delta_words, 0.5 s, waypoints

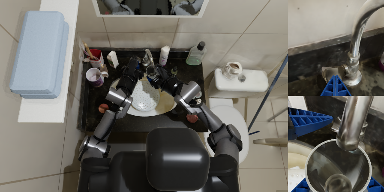R 61 1031 463, -55 55 63, 73 -4 68, 60. L -22 1013 522, 28 35 90, 96 0 -29, 0. Camera 1097, 1 95 31, 100 -2 0

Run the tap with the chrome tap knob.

R left 5 down 2 away 8 tipaway 1 cw 1 tipleft 4 close 41 L right 0 tipaway 0
